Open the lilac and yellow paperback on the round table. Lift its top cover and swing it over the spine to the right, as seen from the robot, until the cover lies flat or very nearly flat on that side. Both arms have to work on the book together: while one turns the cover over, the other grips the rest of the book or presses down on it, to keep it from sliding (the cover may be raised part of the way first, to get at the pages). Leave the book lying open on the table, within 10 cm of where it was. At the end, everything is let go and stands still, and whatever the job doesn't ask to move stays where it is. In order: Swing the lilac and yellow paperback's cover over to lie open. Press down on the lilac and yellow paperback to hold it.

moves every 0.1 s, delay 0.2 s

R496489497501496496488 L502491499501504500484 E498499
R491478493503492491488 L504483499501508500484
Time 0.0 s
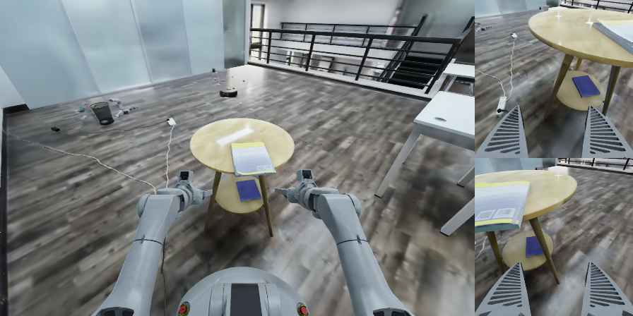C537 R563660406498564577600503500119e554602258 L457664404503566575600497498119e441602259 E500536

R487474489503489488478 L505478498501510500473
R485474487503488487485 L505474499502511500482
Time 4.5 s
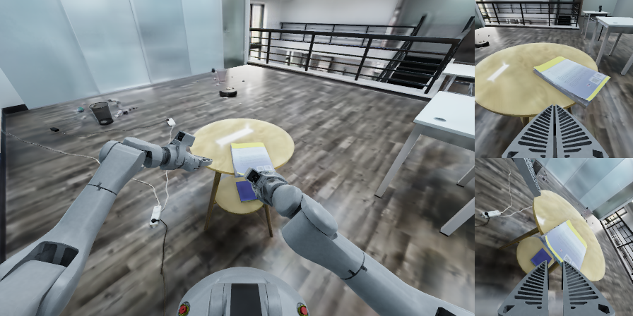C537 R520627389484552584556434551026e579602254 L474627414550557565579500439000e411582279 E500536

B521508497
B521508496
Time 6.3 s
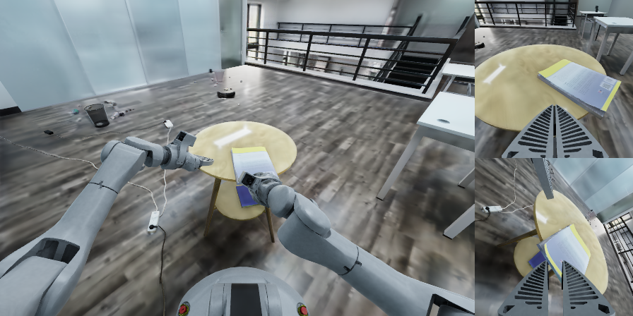C536 R516630392482554582546431556026e582601262 L476628418552557563577500436000e412581284 E500536

R488504503500495494500 L505503504
R490502505500495494500 L504502504500503501500
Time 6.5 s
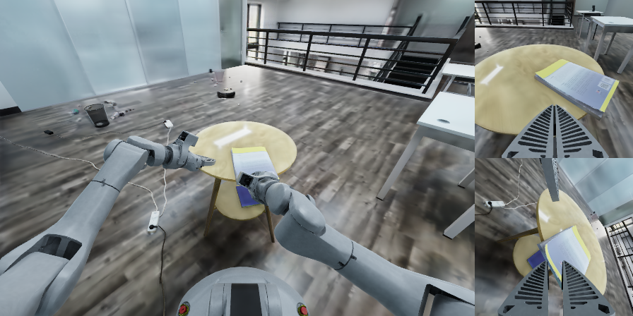C536 R515631393482555581539428558026e582600265 L478629418554557562575500434000e412580285 E500536

R490504505500494494500 L506503503500503500500
R492502507501495494500e497498509 L504503504500502501500
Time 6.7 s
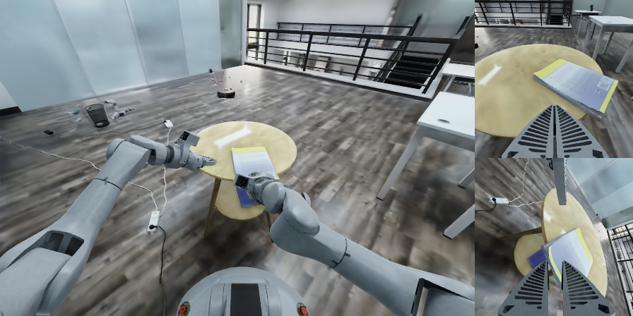C536 R513632393482556581535427559026e581600266 L479629419554558561575500434000e412580286 E500536

R492502505500495494500e495499506 L505503503500502501500
R490504502499495495500 L504502503501502501500
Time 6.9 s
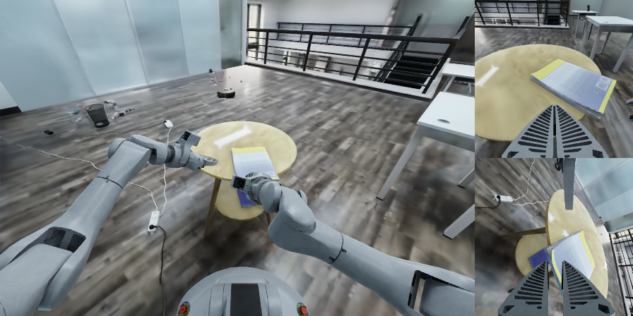C536 R511633394482557580528425560026e582599269 L480629419556558559573499431000e412579288 E500536

R492503504500496496500 L503502503501502501500
R494502504500496496500 L504503502500502501500
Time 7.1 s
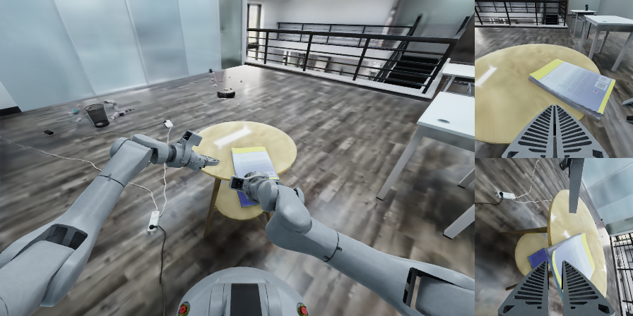C536 R510634394481559579522425562026e581598271 L481630420557558559572500430000e413578289 E500536

R494502504500496496500 L503503502
R495501505501497496500e493501500 L503502502500502500500
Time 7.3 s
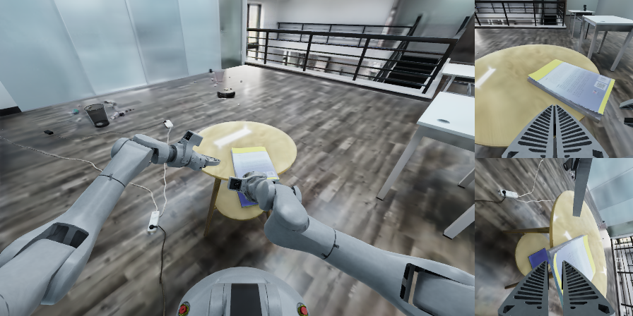C536 R508635395481560578519424562026e581598272 L482630420558558558571500429000e413578290 E500536

R495502504501497497500e492503498 L503502502
R493506500499497498500 L502502502
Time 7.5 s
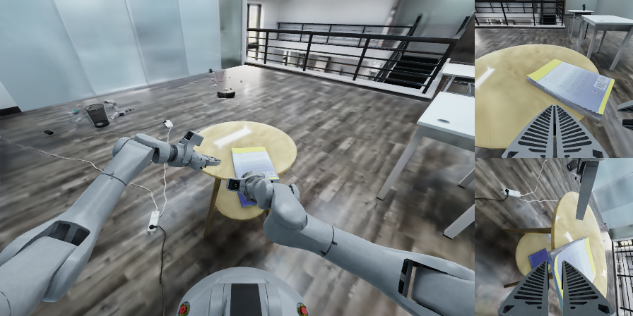C536 R507636395481560578516424563026e581597273 L483630420558558557570500429000e413578290 E500536

R496505500499498497500 L503502501500501501500
R495502502500498497500 L503503501
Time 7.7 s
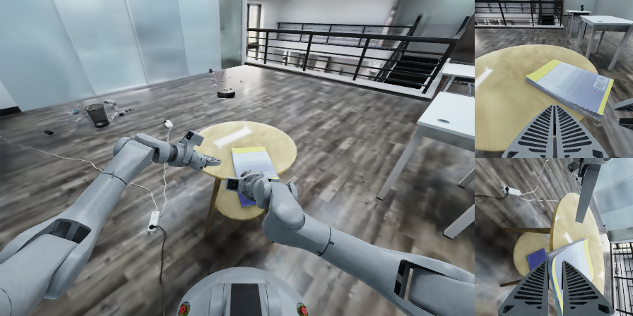C536 R507636397481560578512423563026e580598273 L483630421559557557569500428000e413577291 E500536

R496501503500498498500 L502502502500501501500
R496501503500498498500 L502502501
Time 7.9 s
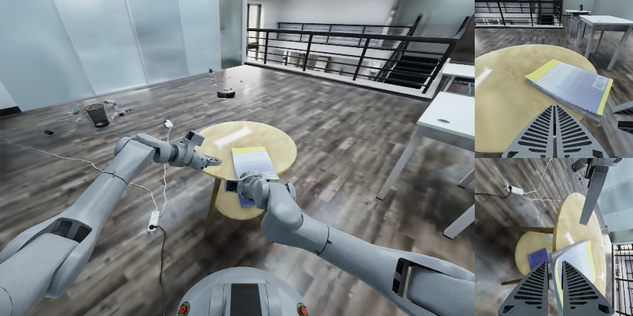C536 R506637396481561577509423563026e579597274 L484631421560558556569500427000e414577292 E500536

R496502503500497497500e495501499 L502502502500502501500
R496502503500497497500e495501499 L503503501
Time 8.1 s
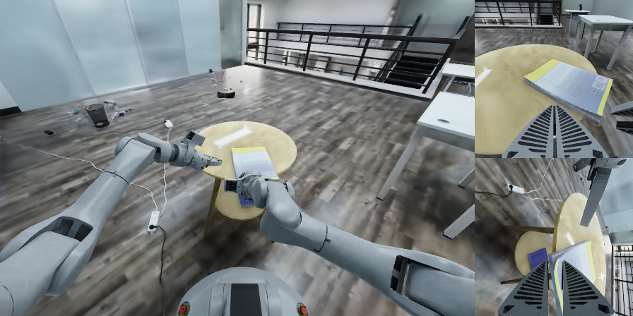C536 R506638397481561577507423563026e579597275 L485631421560558556568500427000e414576292 E500536

R496505501499497498500 L501502502
R496505501499497498500 L502502502501501501500
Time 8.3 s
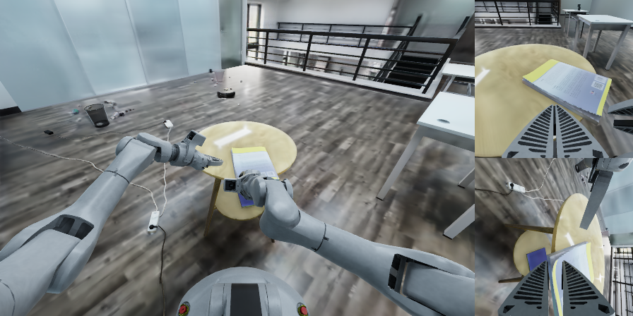C536 R505637398482561577505422563026e579597275 L485631421560558555567499426000e414576293 E500536

R496504502500497497500 L503503502
R497503501 L502502501
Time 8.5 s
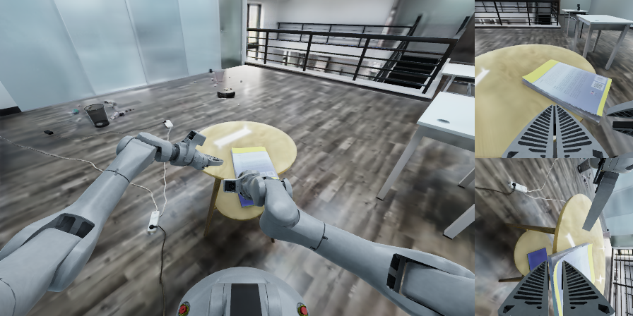C536 R505638398481562576502423564026e578597276 L486631421561558555567500426000e414576293 E500536

R498501501 L501502500
R498500501 L500502501
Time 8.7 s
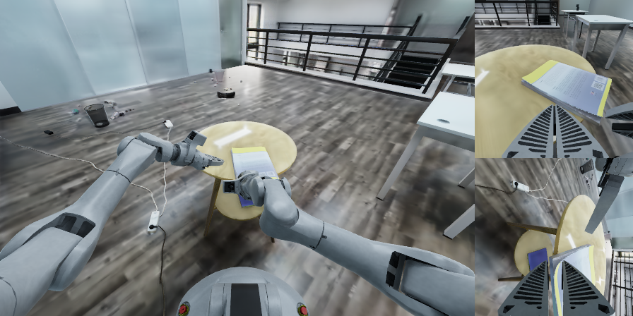C536 R504639399481563576500423564026e578597276 L486631422561558554567500425000e415576294 E500536

R498499501 L499502501
R498499500 L499502500
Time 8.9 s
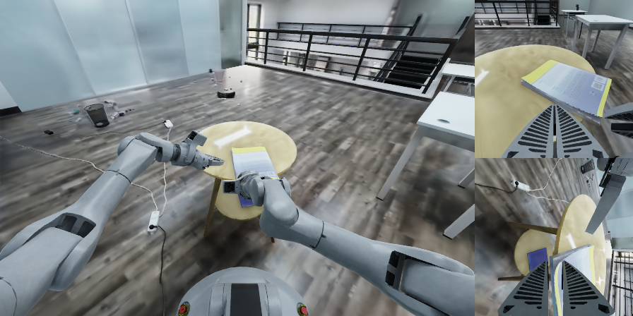C536 R504640399481563576499423564026e578597277 L486631422561558554566500425000e415576294 E500536

R498499500 L499502500
R498499500
hold
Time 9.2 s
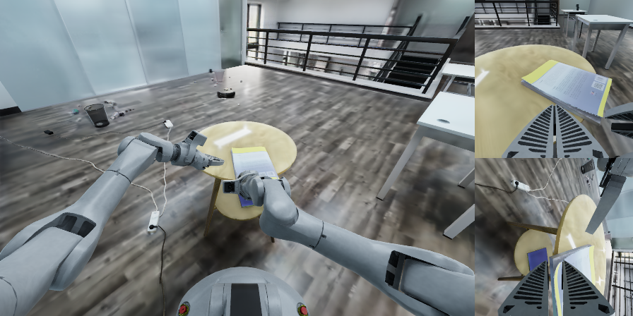C536 R504640399481563576499423564026e578597277 L486631422561558555566500425000e415576294 E500536

hold
hold
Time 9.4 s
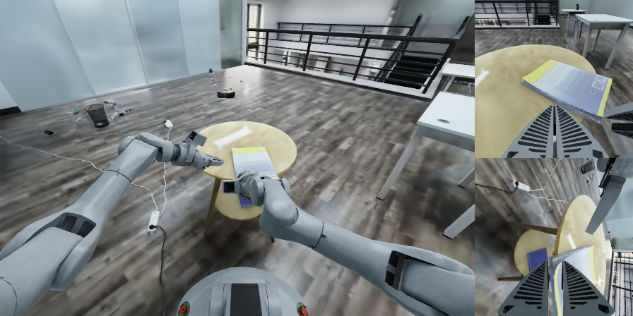C536 R504640399481563576499423564026e578597277 L486632422561558555566501425000e415576294 E500536

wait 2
R499501506
R498503512
R500504514
R500502511
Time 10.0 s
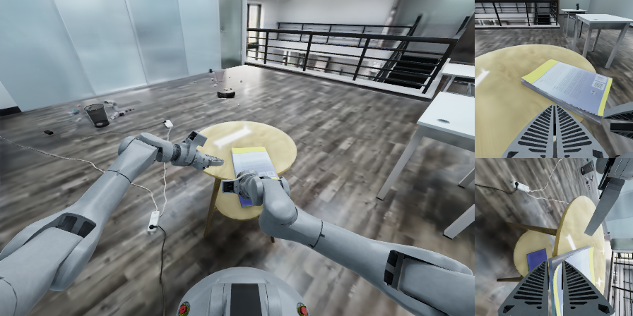C536 R503640399481562576499423563026e578597277 L486632422561558555566501425000e415576294 E500536

R500500509
R501498507
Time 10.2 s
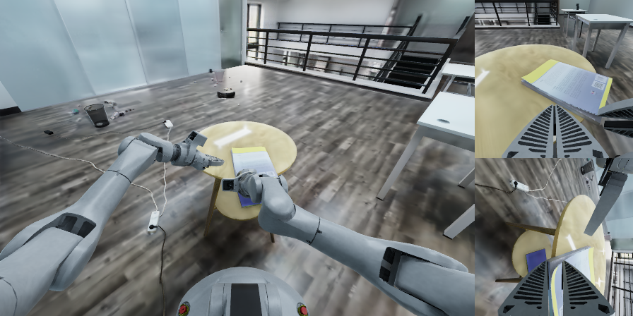C536 R503640402481562576499423563026e576596278 L486632422561558555566501425000e415576294 E500536

R501497506
R502495505501501500500 L504503505500502500500
